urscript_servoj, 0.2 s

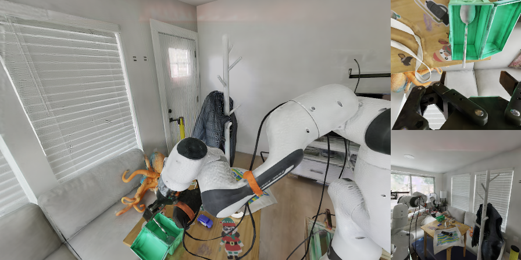R joints 30 6 -1 -114 -28 143 52, 611 298 154, 50 -3 -86, 6 100 0, 88. Camera 256 576 618, 50 -78 -36, -85 -52 -6
servoj([0.5314, 0.1018, -0.0160, -1.9893, -0.4857, 2.4944, 0.9150])
rq_move(0)

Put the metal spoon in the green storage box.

servoj([0.5248, 0.1012, -0.0125, -1.9887, -0.4862, 2.4964, 0.9150])
